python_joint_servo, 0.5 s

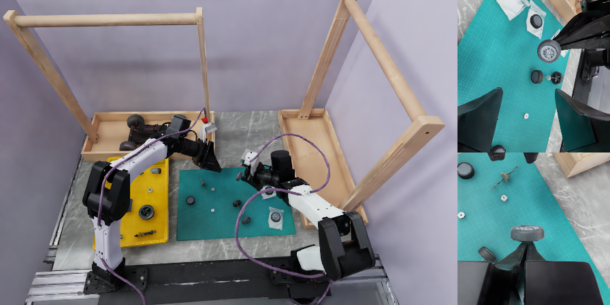R joints 13 77 37 3 -39 -32, 313 -135 117, 46 77 -45, 88 -46 11, 1. L joints -28 118 92 -25 55 -3, 355 -33 145, -5 -89 -46, -69 -30 66, 65. Camera -156 -49 972, 57 -3 -82, -5 -100 1
right.servo_j([0.223, 1.342, 0.646, 0.053, -0.688, -0.560])
right.gripper.move(0.001)
left.servo_j([-0.496, 2.067, 1.602, -0.441, 0.954, -0.044])
left.gripper.move(0.065)

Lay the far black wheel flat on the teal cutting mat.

right.servo_j([0.228, 1.369, 0.666, 0.087, -0.687, -0.545])
right.gripper.move(0.000)
left.servo_j([-0.521, 2.120, 1.588, -0.177, 1.096, -0.227])
left.gripper.move(0.066)
